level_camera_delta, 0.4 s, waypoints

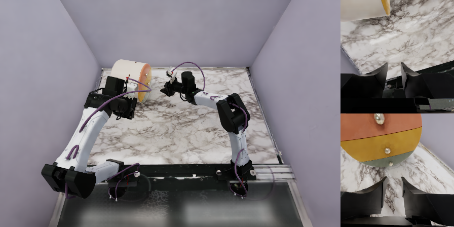R -39 725 594, -85 23 47, 48 1 88, 40. L -202 645 366, 16 86 48, 95 0 -32, 38. Camera 852, 0 87 49, 100 0 0

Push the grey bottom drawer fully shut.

done
